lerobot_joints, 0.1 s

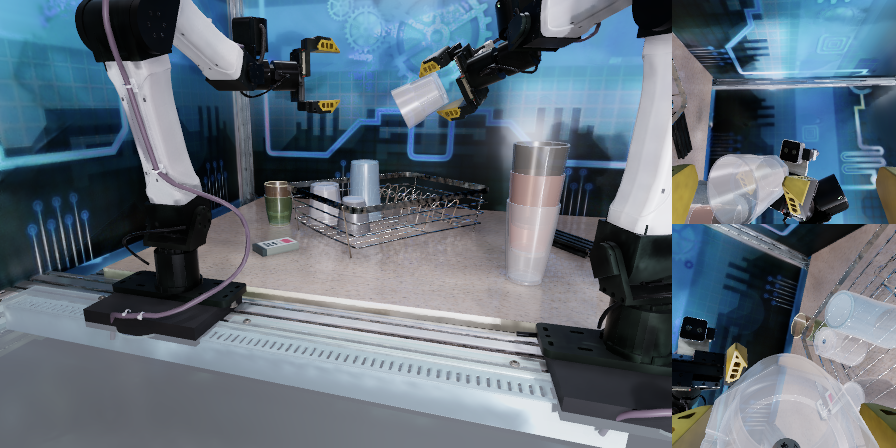R joints 23 88 77 -14 -37 49, 373 -34 323, 42 84 -33, 24 -46 -86, 71. L joints -1 75 52 25 49 -91, 382 170 355, 65 -76 1, -2 -1 100, 92. Camera -508 -101 294, 92 28 -27, 29 -96 0
{"right_j1.pos": 23.2, "right_j2.pos": 87.7, "right_j3.pos": 77.3, "right_j4.pos": -14.5, "right_j5.pos": -37.1, "right_j6.pos": 49.3, "right_grip.pos": 76, "left_j1.pos": -1.1, "left_j2.pos": 74.6, "left_j3.pos": 52.4, "left_j4.pos": 24.7, "left_j5.pos": 48.8, "left_j6.pos": -91.2, "left_grip.pos": 99}

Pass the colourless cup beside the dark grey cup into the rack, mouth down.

{"right_j1.pos": 26.1, "right_j2.pos": 94.2, "right_j3.pos": 86.4, "right_j4.pos": -30.5, "right_j5.pos": -31.5, "right_j6.pos": 33.7, "right_grip.pos": 32, "left_j1.pos": -0.8, "left_j2.pos": 75.0, "left_j3.pos": 51.8, "left_j4.pos": 24.9, "left_j5.pos": 47.5, "left_j6.pos": -91.6, "left_grip.pos": 100}
